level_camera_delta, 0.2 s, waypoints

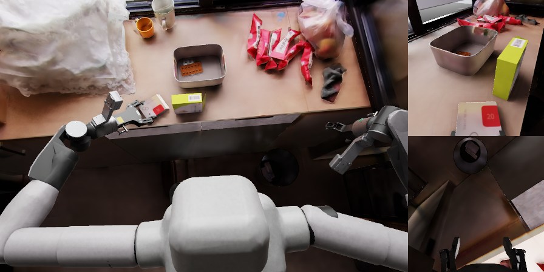R 470 852 237, 7 98 20, -82 -6 56, 69. L -211 890 339, 70 50 52, 59 0 -80, 66. Camera 906, 0 97 26, 100 0 0

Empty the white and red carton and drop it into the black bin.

R500500500500500500501 L500498501500500500498
